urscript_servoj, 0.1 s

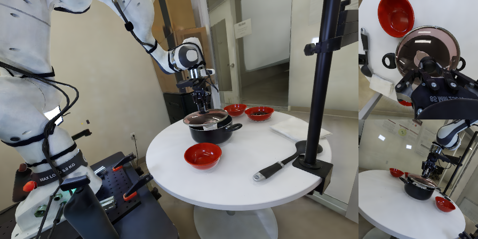R joints -20 27 20 -111 -14 136 10, 618 -18 183, -2 -1 -100, 3 100 -1, 45. Camera 128 -522 399, 51 80 -33, 77 -59 -23
servoj([-0.3578, 0.4779, 0.3477, -1.9410, -0.2410, 2.3738, 0.1694])
rq_move(125)

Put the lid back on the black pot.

servoj([-0.3667, 0.5186, 0.3471, -1.8902, -0.2469, 2.3793, 0.1303])
rq_move(241)
